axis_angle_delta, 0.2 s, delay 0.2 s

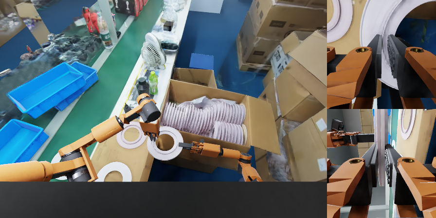R 391 -98 139, 20 98 -4, -2 -4 -100, 8. L 425 52 151, -1 -6 -100, -21 -98 6, 8. Base. Camera 59 0 924, 59 0 -81, 0 -100 0

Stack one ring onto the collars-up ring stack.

right position: 0.3 -0.2 0.2; rotation: 0.10 -0.93 -0.35 0.1; gripper: 0.6
left position: 0.8 3.6 -0.3; rotation: 0.89 -0.04 0.46 1.3; gripper: 0.0
base: 0.0 0.0 0.0
